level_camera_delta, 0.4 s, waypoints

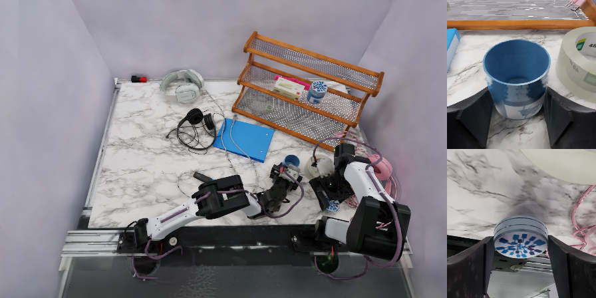R 396 921 299, 1 100 -1, 93 0 36, 63. L 266 934 446, 46 -2 89, 89 -2 -46, 61. Camera 956, 0 87 49, 100 -1 0

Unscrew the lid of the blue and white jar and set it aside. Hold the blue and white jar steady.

R506512504502501497459 L500500500500500500459
